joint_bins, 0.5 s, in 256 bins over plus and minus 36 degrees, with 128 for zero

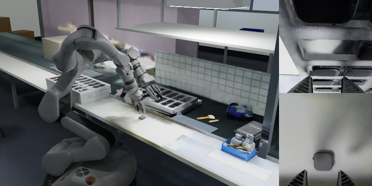R joints 88 -31 -139 -130 -60 27 6, 393 22 60, 17 39 -91, -92 39 0, 46. L joints 26 76 16 -151 53 -42 -61, 481 115 126, 70 -30 -65, 40 92 1, 44. Camera 974 -1606 810, -32 88 -34, 94 34 0

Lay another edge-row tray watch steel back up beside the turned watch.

128 128 128 128 128 128 128 99 130 125 126 128 127 126 126 93
